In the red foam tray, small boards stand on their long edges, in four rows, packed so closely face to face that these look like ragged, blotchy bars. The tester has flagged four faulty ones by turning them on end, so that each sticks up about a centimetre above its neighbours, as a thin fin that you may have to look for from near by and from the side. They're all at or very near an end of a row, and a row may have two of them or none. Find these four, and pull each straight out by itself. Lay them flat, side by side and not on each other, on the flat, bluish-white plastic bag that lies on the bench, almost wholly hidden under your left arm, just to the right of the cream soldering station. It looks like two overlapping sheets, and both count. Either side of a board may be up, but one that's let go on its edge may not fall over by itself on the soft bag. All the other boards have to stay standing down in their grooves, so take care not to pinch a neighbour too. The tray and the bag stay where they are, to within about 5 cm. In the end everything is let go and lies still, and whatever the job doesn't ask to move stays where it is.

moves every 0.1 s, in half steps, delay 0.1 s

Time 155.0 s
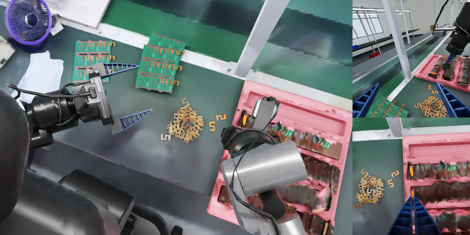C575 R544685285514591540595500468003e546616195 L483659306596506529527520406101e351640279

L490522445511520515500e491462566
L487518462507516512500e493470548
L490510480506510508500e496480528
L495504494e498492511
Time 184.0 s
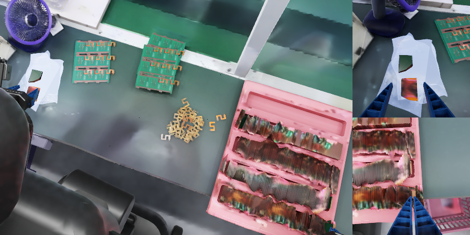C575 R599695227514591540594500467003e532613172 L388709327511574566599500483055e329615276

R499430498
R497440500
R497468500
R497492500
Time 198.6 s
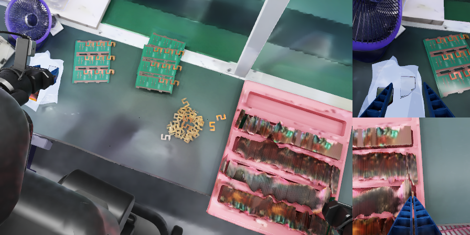C575 R604700244514591540594500467002e541615184 L402709344511574566599500483055e338624285

R500434500
R501438502
R502448499
R500470500
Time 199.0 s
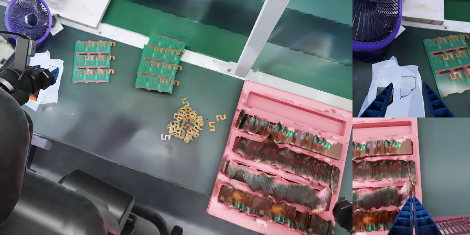C575 R604688244514591540594500467002e542609180 L402709344511574566599500483055e338624285

R500490500
hold
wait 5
R475504526505496506499e501506504
R404516593517488523499e499524516
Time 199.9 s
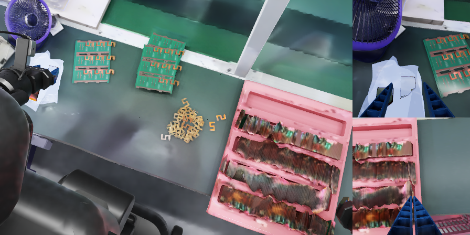C575 R603685244513590541595501468003e542608180 L402709344511574566599500483055e338624285

R305518668529476543499e496544528
R215496709537464560499e494560542
R313488630523474538499e497538530
R285460616522468541499e496540538
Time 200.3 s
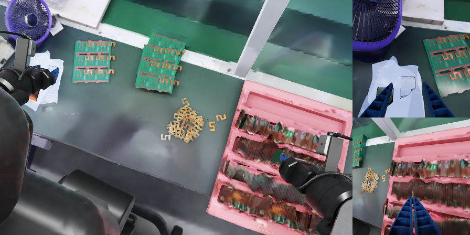C575 R564686275479580556593535486003e541616185 L402709344511574566599500483055e338624285

R191416627528456562499e492552553
R275432583519466543499e494538539
R313426543514468537499e494530539
R290406528514464542499e495532544
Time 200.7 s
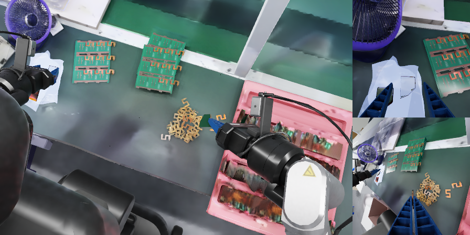C575 R517674294442558557576563513003e540623193 L402709344511574566599500483055e338624285

R327418511512466533499e494526536
R434466501505486511499e497510517
R488494501
hold
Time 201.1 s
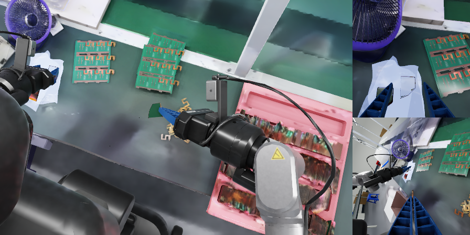C575 R491662296424543548560574529003e539627198 L402709344511574566599500483055e338624285

hold
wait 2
L511496502502504499500e501502502
L541486505506514495500e504504502
L584470506515528489500e509508506
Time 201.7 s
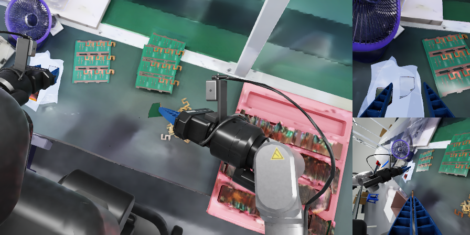C575 R491661296424543549561574529003e539627198 L404709344513574566598500481055e338625285

L623452499523542483500e513512508
L650436484527552480500e516514508
L667424464530560480500e518516511
L673412442535566480500e522518513
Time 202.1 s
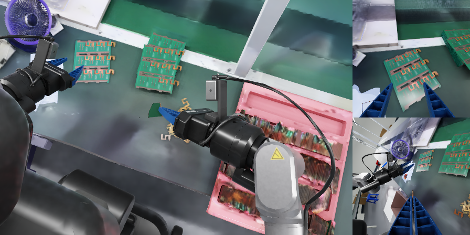C575 R491662296424543549561574529003e539627198 L430698342543558569586495450055e340627286

L670404417536570478500e522516513
L654404395539570482500e522516513
L633408380540568483500e522516513
L611418374538564484500e522514513
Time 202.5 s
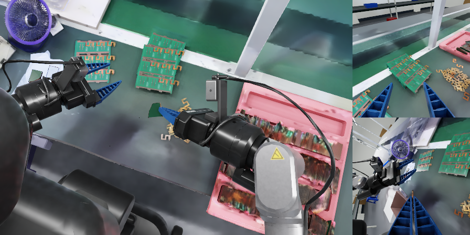C575 R491662296424543549561574529003e539627198 L460681327577536553555503417055e344630288

L585432379535556487500e521512512
L560448392529546489500e518510511
L538464417521534492500e513508508
L522478452514518495500e509506506
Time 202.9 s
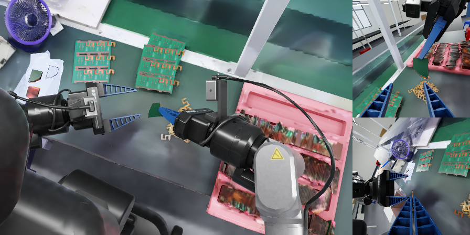C575 R491662296424543549561574529003e539627198 L479666300597517520516525404055e348632291

L510490480506506498500e505502504
L504496495
L503496500
L503496500
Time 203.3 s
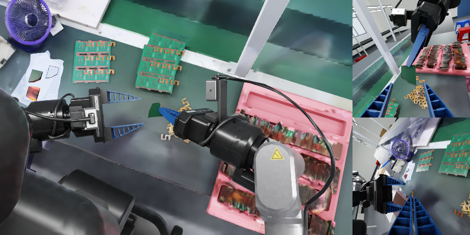C575 R491662296424543549561574529003e539627198 L481664296598515516511529405055e349632291

hold
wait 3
L513502501
L524504502
L517504503
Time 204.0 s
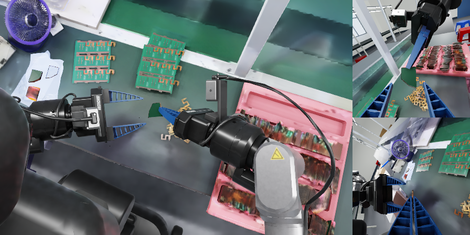C575 R491662296424543549561574529003e539627198 L482664296598515516511529405055e350633292

L514502502500502500494
L515504504500500500494
L515504504
L511504502
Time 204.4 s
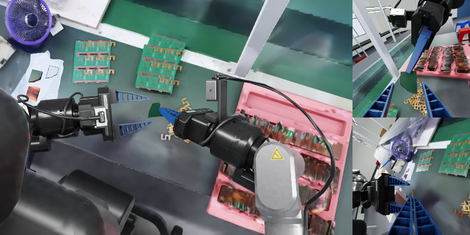C575 R491662296424543549561574529003e539627198 L486664296598514515511529405050e354634294

L507502502
L508502501
L510504503
L510504503
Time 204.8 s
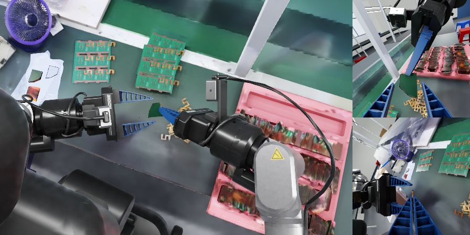C575 R491662296424543549561574529003e539627198 L488664297598514515511529405050e356635295

L510504503
L506504501500500500460
L501502502500500500460
L498502501500500500464
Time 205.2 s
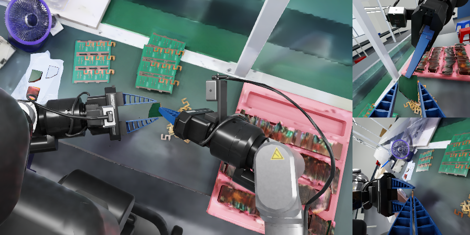C575 R491662296424543549561574529003e539627198 L489664297598514515511529405036e357636296

L500502500500500500466
L500502500500500500466
L500502500498500501466
R500500500500500500519
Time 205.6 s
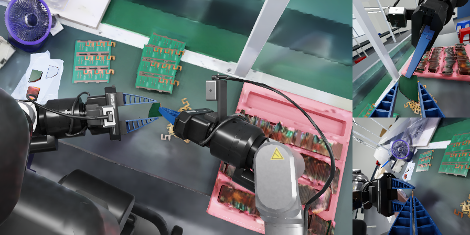C575 R491662296424543549561574529003e539627198 L489664297598514515511529405035e357636295

R500500500500500500519
R500500500500500500513
hold
hold
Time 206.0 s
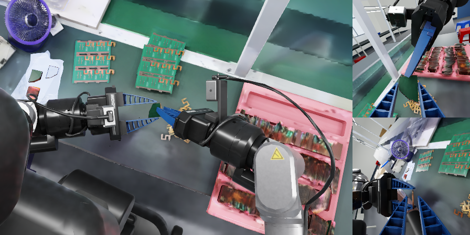C575 R491662296424543549561574529020e539627198 L489665297598514515511528405035e357636296

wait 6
L494504512497494500490e495502494
L475516548487478502490e485502479
L443538591472456506490e470502462
L404562623460436510490e459500448
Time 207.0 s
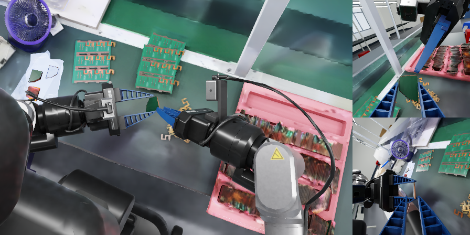C575 R491662296424543549561574529020e539627198 L485667304595517525522521405035e355636293

L361590629452424515490e453498435
L318610616450416519490e448492426
L282622588449412522490e447484425
L265622548452414525490e451478427
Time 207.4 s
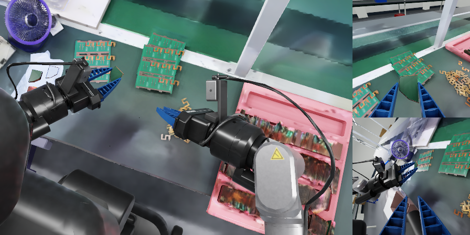C575 R491662296424543549561574529020e539627198 L454686329565542563570497429035e346635280

L268608511456424528490e458474432
L294584483463436524490e463474440
L338556472473450520490e474478455
L402532475484470512490e484484472
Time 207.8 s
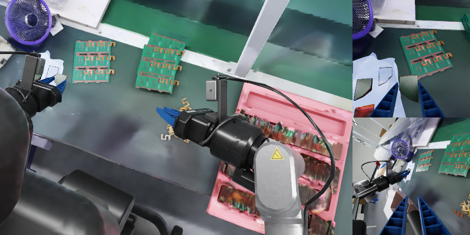C575 R491662296424543549561574529020e539627198 L409707331519570568597498475035e338630268

L463510490495490504490e493492488
L492502499
hold
hold
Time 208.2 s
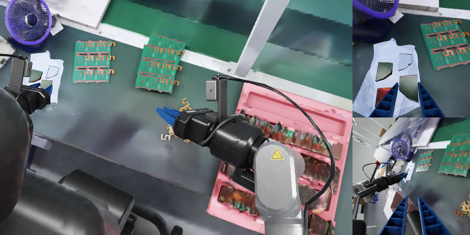C575 R491662296424543549561574529020e539627198 L401709329511574566599500483035e336629265

hold
L499510498
L499520498
L499526498
L500524500
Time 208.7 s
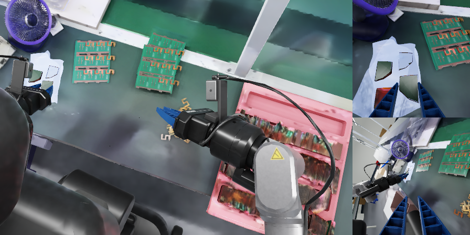C575 R491662296424543549561574529020e539627198 L401712329511574566599500483035e337629265

L501520502
L502516499
L502508499499498498514
L503502500499498498512
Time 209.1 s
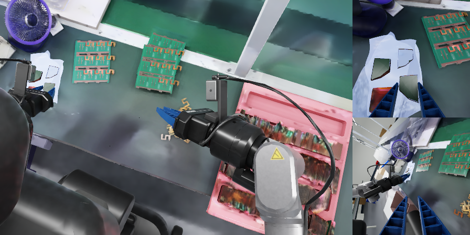C575 R491662296424543549561574529020e539627198 L401715329511574566599500483035e338631264

L501500502500500500509
hold
hold
hold
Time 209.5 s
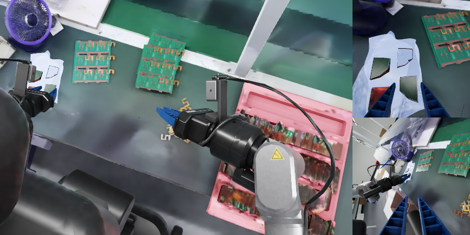C575 R491662296424543549561574529020e539627198 L401716329511574566599500483045e338631264

L501490502
L500478500
L501466502
L499462498
L499460498500500500506
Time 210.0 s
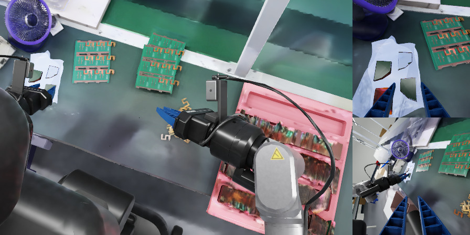C575 R491662296424543549561574529020e539627198 L401712329511574566599500483045e337630265

L499462498500500500506
L498466501500500500508
L499472498500500500506
L499486498
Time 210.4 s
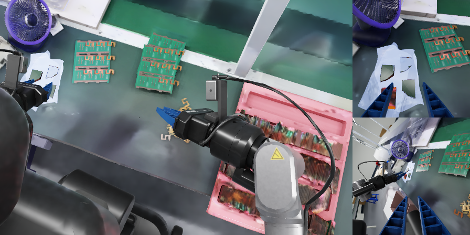C575 R491662296424543549561574529020e539627198 L401703329511574566599500483053e335626266

L499496498
hold
hold
hold
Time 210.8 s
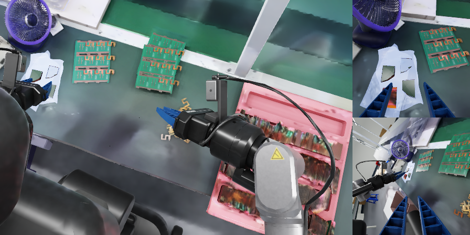C575 R491662296424543549561574529020e539627198 L401702329511574566599500483055e334626267

hold
hold
hold
hold
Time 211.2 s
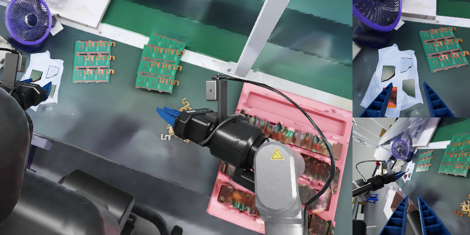C575 R491662296424543549561574529020e539627198 L401702329511574566599500483055e334626266

hold
hold
hold
hold
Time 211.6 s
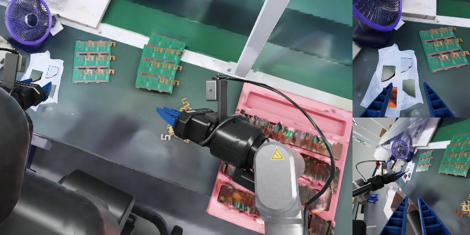C575 R491662296424543549561574529020e539627198 L401702329511574566599500483055e334625266

hold
hold
hold
hold
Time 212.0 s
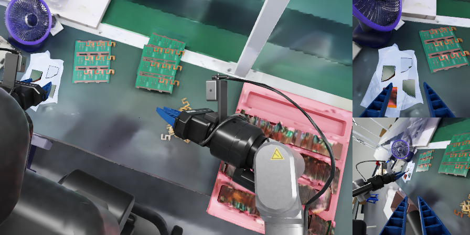C575 R491662296424543549561574529020e539627198 L401702329511574566599500483055e334625266

done
